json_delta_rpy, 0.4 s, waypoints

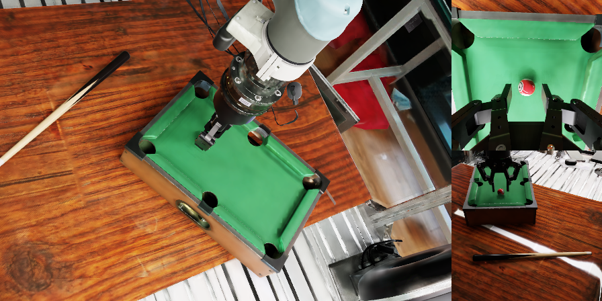R 559 20 91, -1 0 -100, -56 83 0, 44. Camera 794 -357 762, -25 50 -83, 37 84 39

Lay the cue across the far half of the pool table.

{"arm": {"position": {"x": -40.6, "y": -48.8, "z": 19.3}, "rotation": {"roll": 0.0, "pitch": 0.3, "yaw": -22.6}}}
